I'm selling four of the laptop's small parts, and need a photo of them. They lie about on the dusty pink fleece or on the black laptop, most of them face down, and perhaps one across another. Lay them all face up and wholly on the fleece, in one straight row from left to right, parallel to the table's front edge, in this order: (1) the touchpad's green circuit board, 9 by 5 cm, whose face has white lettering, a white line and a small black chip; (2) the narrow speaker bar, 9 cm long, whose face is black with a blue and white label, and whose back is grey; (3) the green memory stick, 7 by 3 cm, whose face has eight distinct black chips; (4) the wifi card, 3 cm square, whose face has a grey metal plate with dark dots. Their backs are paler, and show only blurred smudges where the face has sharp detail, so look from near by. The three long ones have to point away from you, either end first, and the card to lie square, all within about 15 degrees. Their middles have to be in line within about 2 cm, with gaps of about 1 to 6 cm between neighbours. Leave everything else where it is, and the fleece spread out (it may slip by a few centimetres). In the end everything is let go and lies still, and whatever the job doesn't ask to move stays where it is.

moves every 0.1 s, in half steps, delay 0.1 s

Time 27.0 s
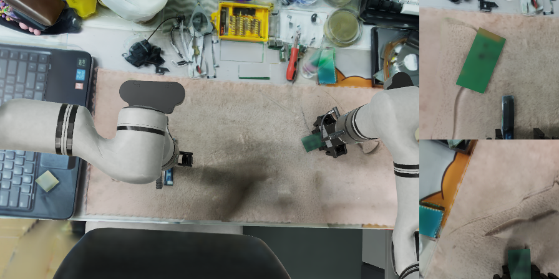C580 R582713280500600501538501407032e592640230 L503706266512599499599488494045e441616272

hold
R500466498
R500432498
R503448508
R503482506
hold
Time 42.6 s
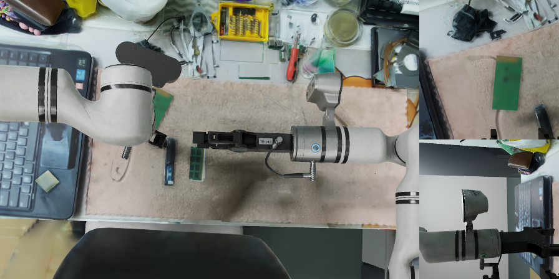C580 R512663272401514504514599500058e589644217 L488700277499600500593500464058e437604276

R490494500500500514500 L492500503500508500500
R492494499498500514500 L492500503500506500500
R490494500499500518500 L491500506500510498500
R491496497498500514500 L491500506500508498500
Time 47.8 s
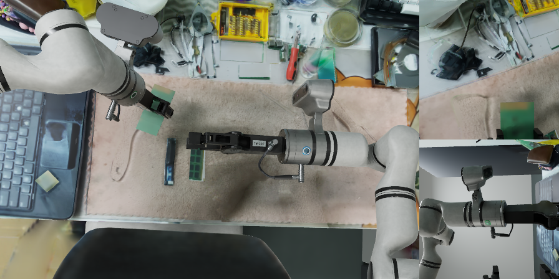C580 R509662271400499504499600500058e585646219 L496697290533594498588468464042e421608270

L502470489495488466490
L502470488493490467490
L502470488493490467490
L504470487493490467490
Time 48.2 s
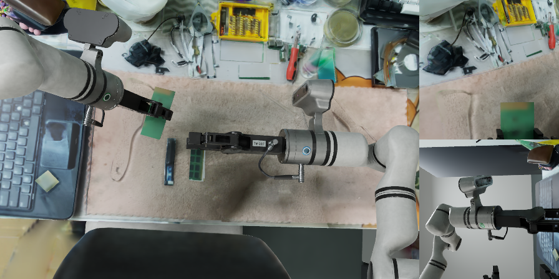C580 R509662271400499504499600500058e585646219 L497690287555584497580447471042e408612261

L504468487493490467490
L504468487493492467490
L504468487491492467490
L504470487489490467490
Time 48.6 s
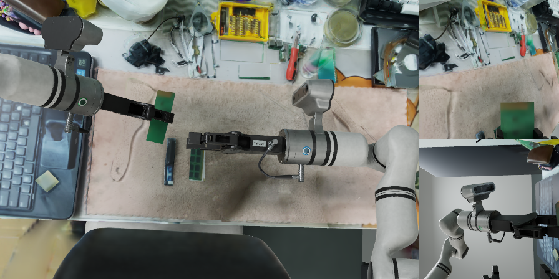C580 R509662271400499504499600500058e585646219 L499683284573568496566428477042e401619250

L506470485489492467490e495548442
L506470487488492465490e501548447
L508468487488492465490
L508468487489494467490
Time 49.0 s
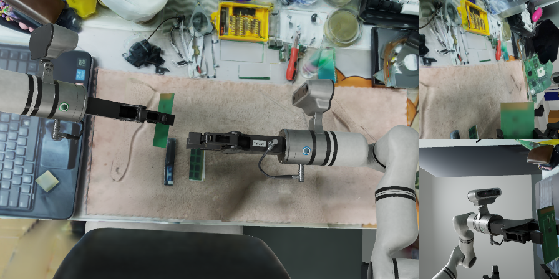C580 R509662271400499504499600500058e585646219 L500677282587549496548414485042e400627241

L508466489491496467490
L509468490488496465490
L511468490488496465490
L511466490488496465490
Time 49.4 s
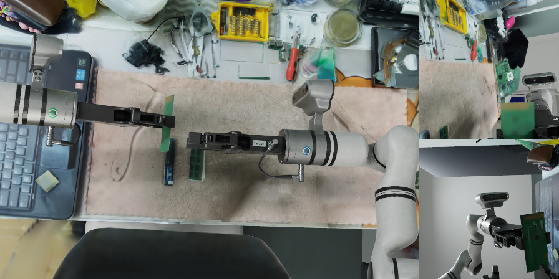C580 R509662271400499504499600500058e585646219 L502670279596527495526404491042e404634236

L511464492488498465490
L512464496488498465490
L514464498489498467490
L510476498493500481490
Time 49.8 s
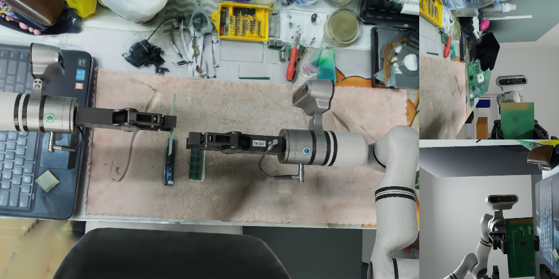C580 R509662271400499504499600500058e585646219 L504663278600503495503400500042e409639235

L504490499499500492490
hold
hold
hold
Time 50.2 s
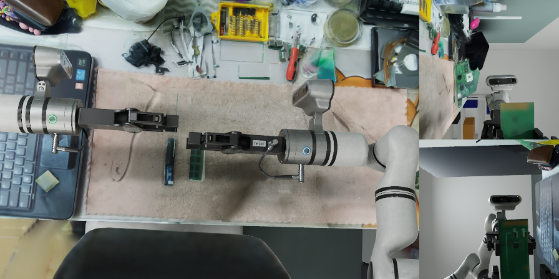C580 R509662271400499504499600500058e585646219 L505662278600500495500400500042e412640235

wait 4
R494498499
R486496498
R481496497
R482500499
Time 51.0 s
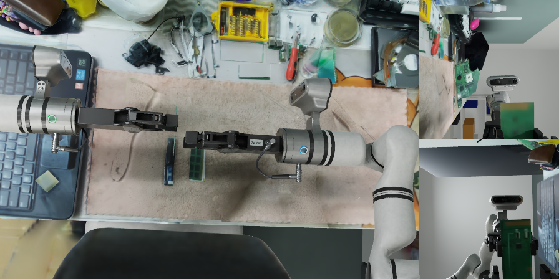C580 R507661271400499505499600500058e584647218 L504662278600500495500400500042e412640235

R484502499
R484502499
R484500499
R486500498e510496496
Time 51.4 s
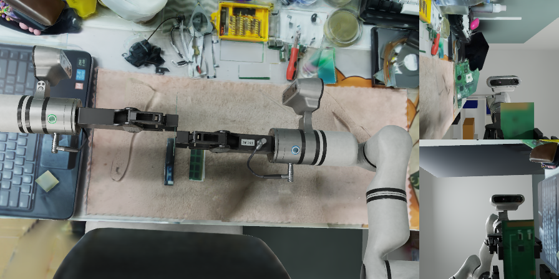C580 R504661272400499505499600500058e583647218 L504662278600500495500400500042e412640235

R491502497e514494498
hold
hold
hold
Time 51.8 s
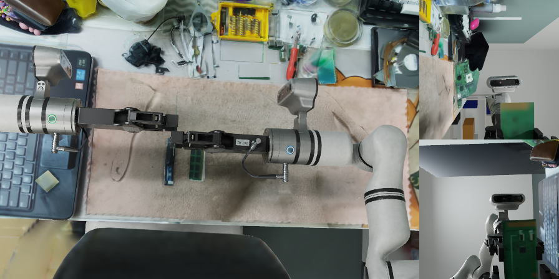C580 R502661271400499504499600499058e584647218 L504662278600500495500400500042e412640235

hold
R500500500502500500460
R500500500502500500460
R500500500500500500460
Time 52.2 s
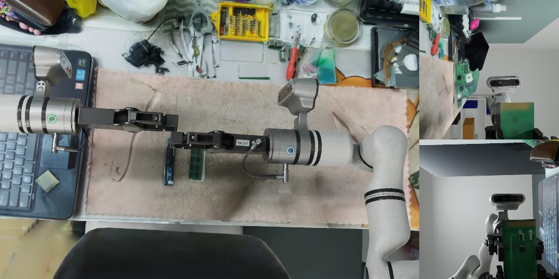C580 R502662271400499504499600500043e584647218 L504662278600500495500400500042e412640235

R500500500500500500460
R500500500500500500460
R500500500500500500460
hold
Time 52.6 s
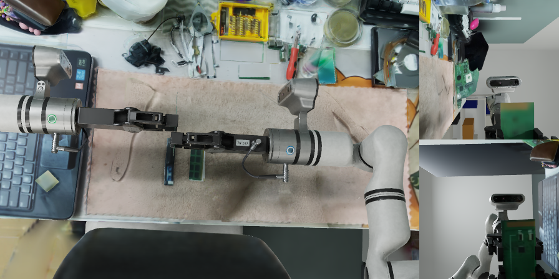C580 R502662271400499504499600500043e584647218 L504662278600500495500400500042e412640235

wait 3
L498502500500500500516
L498502500500500500516
L498500500500500500512
hold
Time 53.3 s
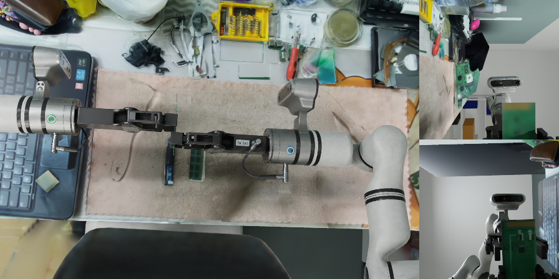C580 R502662271400499504499600500043e584647218 L504662278600500496500400500056e411639235

R502508498499500494490 L469502497501502506500
R501518494500500488490 L440506494504502512500
R503524493499500484490 L424510494506500513500
R503518495498500488490e521492493 L453508496503500508500
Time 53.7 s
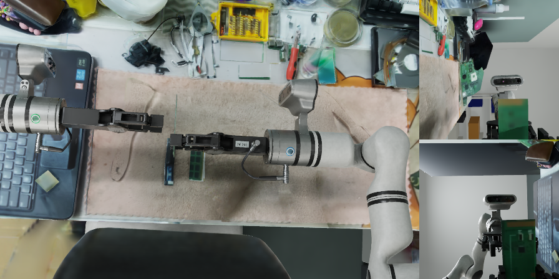C580 R503664270400506504506600500043e586646216 L495663277600506495505400498056e407637234

R493520495500500486490e521492491 L454514489504502512500
R487528494501502480490 L442520481507504517500
R485532492500502476490 L434524480509504521500
R483538493498500474490 L436524478510504523500
